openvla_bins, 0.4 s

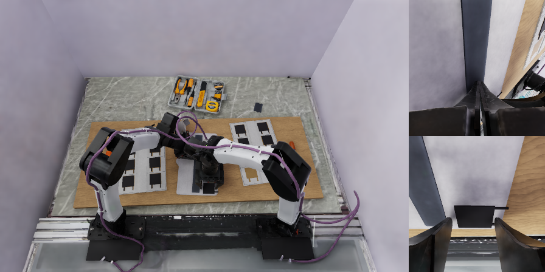R 17 192 963, -3 49 87, 100 3 2, 52. L -33 86 1028, 69 28 66, 71 -39 -58, 0. Camera 964, 2 -50 -86

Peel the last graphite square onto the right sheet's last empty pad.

129 130 132 127 128 128 149 128 128 128 128 128 128 0
